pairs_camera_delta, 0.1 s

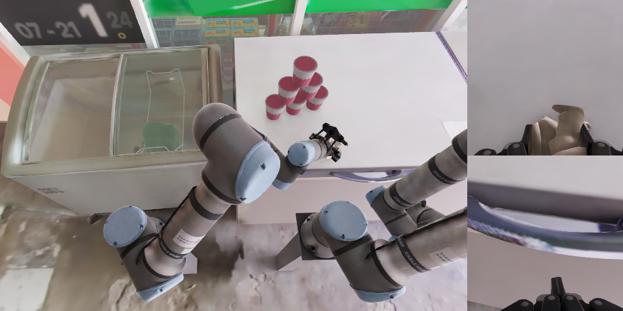R 586 146 1029, -14 -26 95, 98 -20 9, 0. L 398 -42 1048, 62 -12 78, 61 69 -38, 47. Camera 938, -2 -48 -88

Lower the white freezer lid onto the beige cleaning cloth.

R: rotation rx=+0.1 ry=-0.1 rz=+0.1 grip=-1 | L: position x=-4 y=+4 z=+0 rotation rx=-0.4 ry=-0.3 rz=+0.3 grip=-40
